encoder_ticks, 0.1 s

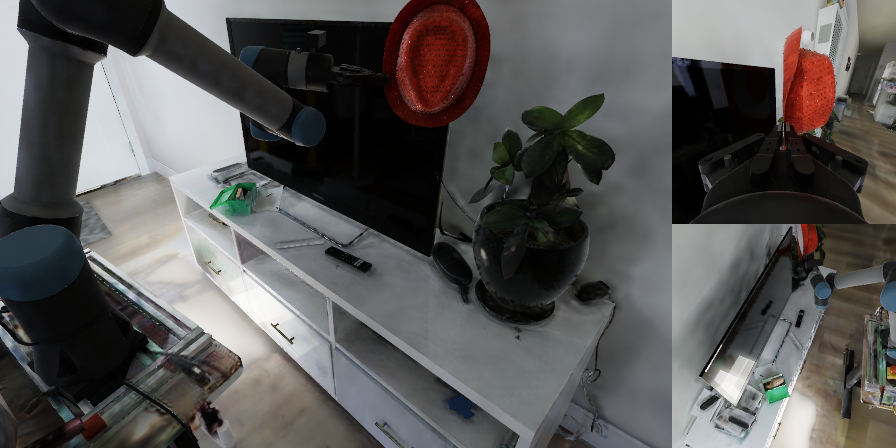R joints -202 -63 103 -208 -137 7, 610 -302 717, 34 -93 -14, -94 -34 3, 4. Camera -174 -625 882, 74 43 -53, 47 -88 -5
-255,1329,3217,-317,488,2131,4

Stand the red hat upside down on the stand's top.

-207,1373,3280,-453,436,2293,0
